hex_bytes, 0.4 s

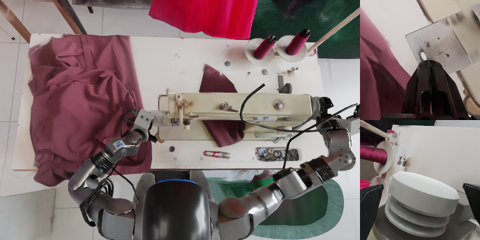R 504 670 171, 35 66 67, 32 59 -75, 82. L -56 847 161, 33 74 58, 90 -5 -44, 0. Camera 859, 6 98 20, 100 -7 0

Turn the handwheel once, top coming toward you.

79A9918B983A8148030007FE80A7FE8167F57FEFFF
